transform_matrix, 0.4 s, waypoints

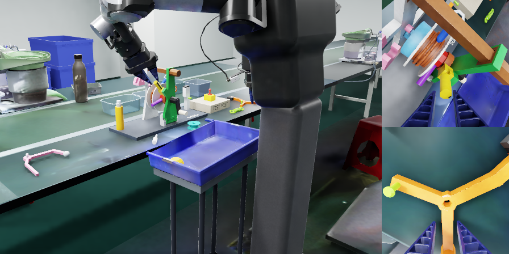R 369 -451 17, 1 -1 -100, 67 -74 1, 30. L 421 136 198, 2 -64 -77, -73 -53 43, 25. Camera -569 1004 473, 64 -69 -33, -73 -68 1
right matrix: 0.741 0.671 0.005 0.369 0.671 -0.741 -0.010 -0.451 -0.003 0.010 -1.000 0.017; gripper: 0.030
left matrix: 0.682 -0.731 0.019 0.421 -0.553 -0.533 -0.641 0.136 0.478 0.427 -0.767 0.198; gripper: 0.025

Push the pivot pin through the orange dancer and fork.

right matrix: 0.745 0.667 0.007 0.369 0.667 -0.745 -0.012 -0.453 -0.003 0.014 -1.000 0.061
left matrix: 0.683 -0.730 0.020 0.421 -0.552 -0.534 -0.640 0.136 0.478 0.426 -0.768 0.198
